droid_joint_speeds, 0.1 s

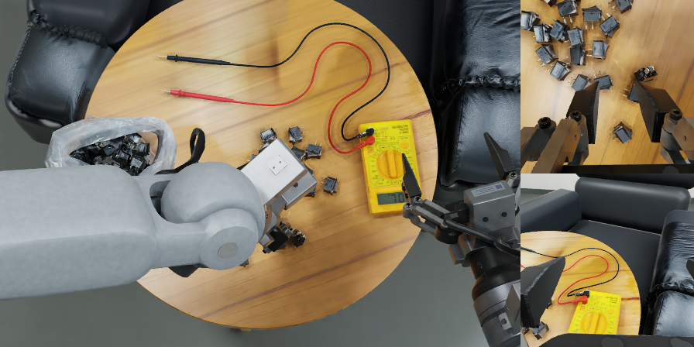R joints -101 75 32 128 12 -13 -2, 418 -211 164, 95 15 -27, 15 -99 -1, 98. L joints -25 -61 84 -112 -112 40 -37, 376 -12 67, 16 -25 -96, -83 -56 0, 34. Camera 170 28 1112, 24 -2 -97, -10 -99 0

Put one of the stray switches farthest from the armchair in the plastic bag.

[0.00, 0.00, 0.00, 0.00, 0.00, 0.00, 0.00, 0.00, -0.42, -0.17, 0.46, 0.06, 0.73, -0.07, 0.98, 0.65]
